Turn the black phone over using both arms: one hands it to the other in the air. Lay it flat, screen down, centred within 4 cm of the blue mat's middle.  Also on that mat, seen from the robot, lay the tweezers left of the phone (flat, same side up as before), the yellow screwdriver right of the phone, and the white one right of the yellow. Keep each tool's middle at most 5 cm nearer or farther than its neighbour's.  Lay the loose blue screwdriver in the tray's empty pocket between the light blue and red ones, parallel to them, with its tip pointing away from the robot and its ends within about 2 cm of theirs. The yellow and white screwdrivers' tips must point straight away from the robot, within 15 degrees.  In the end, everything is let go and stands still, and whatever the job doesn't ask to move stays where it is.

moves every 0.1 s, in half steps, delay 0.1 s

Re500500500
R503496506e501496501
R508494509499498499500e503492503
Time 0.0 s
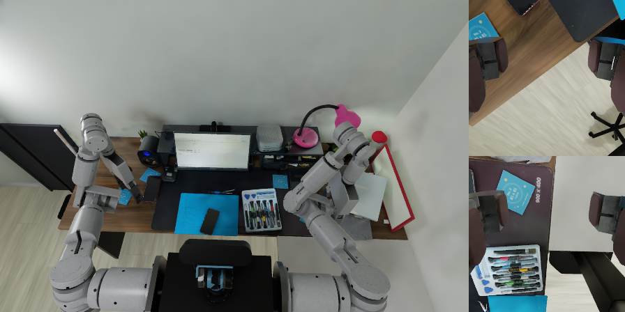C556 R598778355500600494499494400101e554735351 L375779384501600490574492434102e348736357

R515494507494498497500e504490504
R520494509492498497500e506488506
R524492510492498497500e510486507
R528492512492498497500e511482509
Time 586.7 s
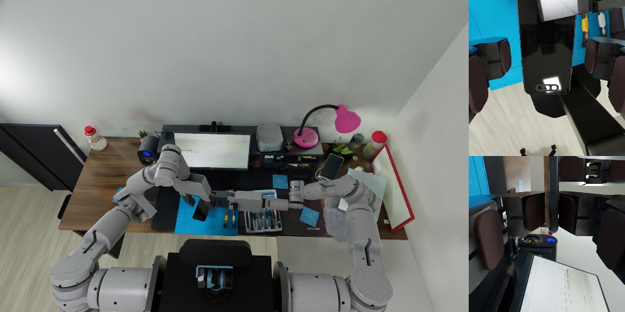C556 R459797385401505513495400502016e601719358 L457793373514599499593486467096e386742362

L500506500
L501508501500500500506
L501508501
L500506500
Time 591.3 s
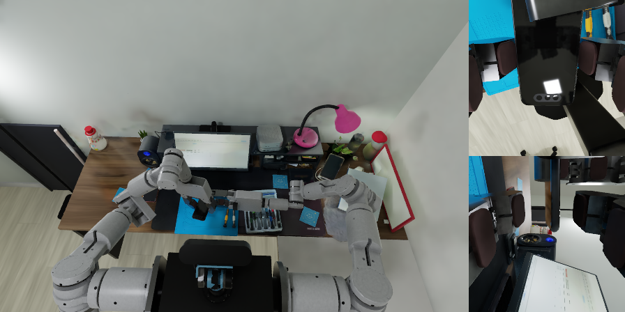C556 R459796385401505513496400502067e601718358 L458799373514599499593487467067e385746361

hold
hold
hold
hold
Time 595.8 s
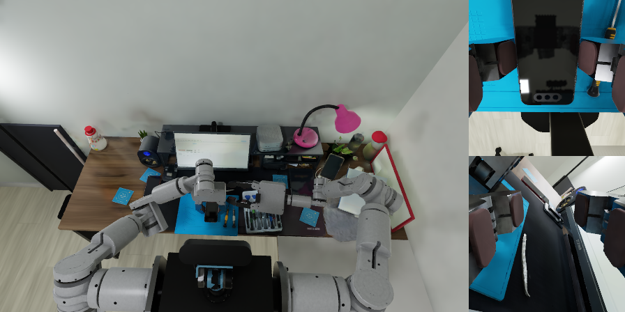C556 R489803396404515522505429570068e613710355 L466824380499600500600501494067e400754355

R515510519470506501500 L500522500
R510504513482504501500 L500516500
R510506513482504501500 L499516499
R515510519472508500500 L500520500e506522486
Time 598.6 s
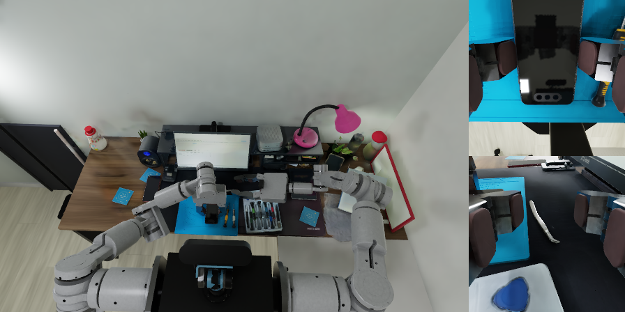C556 R496818413407531520522503598068e604711357 L466829380500600500600500494067e401759352

R496506501
R496504501
R496504501
R496504501
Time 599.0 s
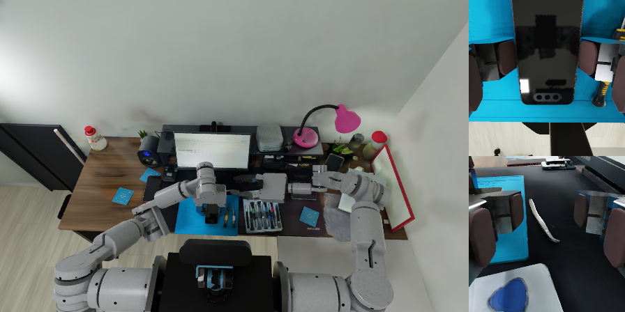C556 R496819413407531520522503598068e603712357 L466829380500600500600500494067e401759352

R497504500
R497504500
R497504500
R497504503
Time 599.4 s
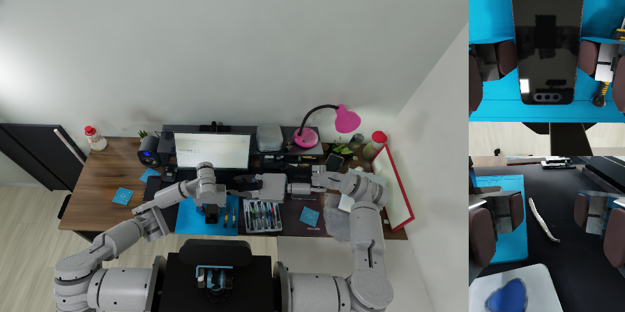C556 R495820413407531520522503598068e602713357 L466829380500600500600500494067e401759352

R497504503
R497504500
R497504500
R499504501
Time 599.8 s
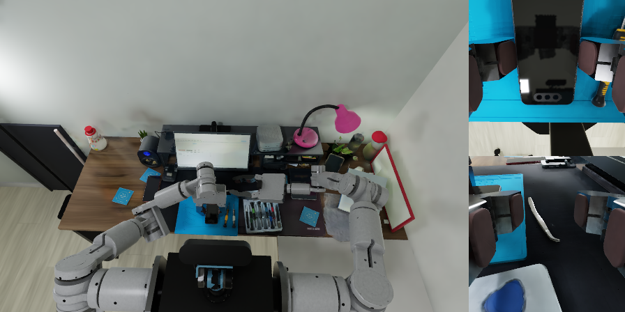C556 R495820414407531520522503598068e602714357 L466829380500600500600500494067e401759352

R496504501
hold
hold
hold
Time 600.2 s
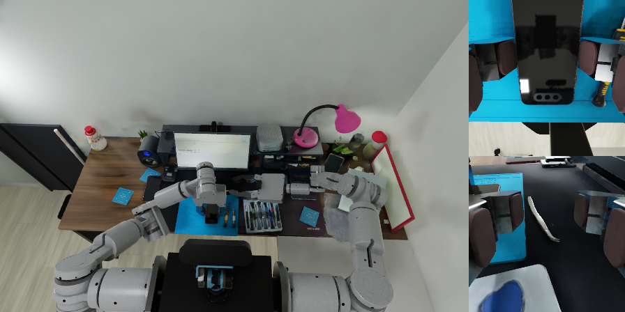C556 R494821414407531520522503598068e601715358 L466829380500600500600500494067e401759352

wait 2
R492506500499500501464 L500500500500500500529
R483508500499500501464 L500500500500500500529
R479512498 L500498500500500500508
R479510501500498500500
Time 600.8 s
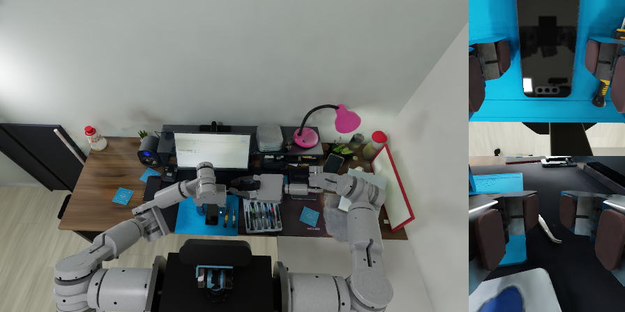C556 R492822414407531520522504598033e600716358 L466829380500600500600500494093e401759352

R477510500
R477512500497498500500 L500498500500500500507
R482512498 L500492500
R486510500 L500488500
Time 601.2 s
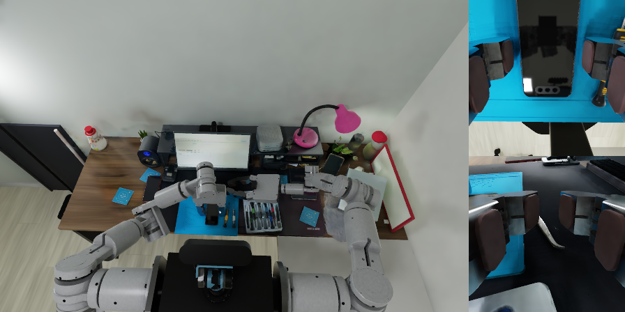C556 R487824414407531518521505598032e597719358 L466829380500600500600500494090e401759352

R493510499 L500480500500500500505
R497510500 L500472500
R500506500 L501478501
R500504500 L500478500501498499505
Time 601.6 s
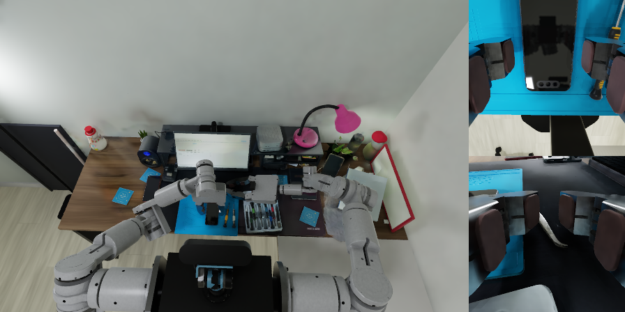C556 R486826414407531518521505598031e596721358 L466825380500600500600500493092e402757353

R500504500 L499474499
R500504500 L499472501
R500504500 L499470501500500500505
L500482500
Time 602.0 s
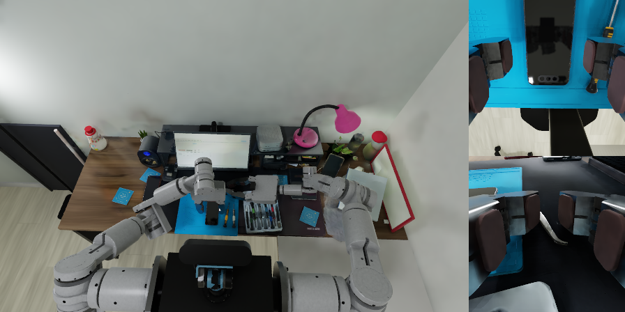C556 R486827414407531518521505598031e596722358 L466820379500600500600500494092e403755354

R499504499 L497482500e493480513
L493476501e489474517
R500504500 L490472504
R500504500 L493472501
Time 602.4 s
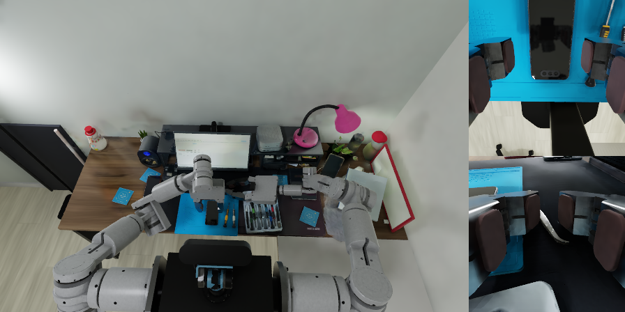C556 R486828414407531518521505598032e595723358 L465815379500600500600500494091e402752356

R500504500 L493472501
L496480501
R500502500500498500492 L493482501e490478513
R500502500500498500491 L492476500e486474514
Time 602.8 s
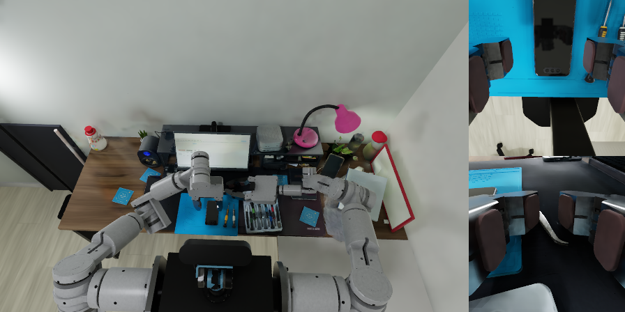C556 R486828415406530518521505598027e595723358 L463811379500600500600500494094e402749357

L487472504
L489474503
L487476501
R501502501 L490478501
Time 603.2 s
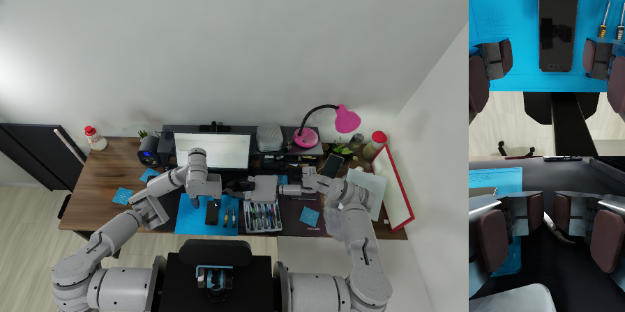C556 R486828415406530518520505598023e595724358 L461805379500600500600500494091e400745359

L493480501500500500505e489478511
L492482500e486478511
L489482503
L490484501500500500505
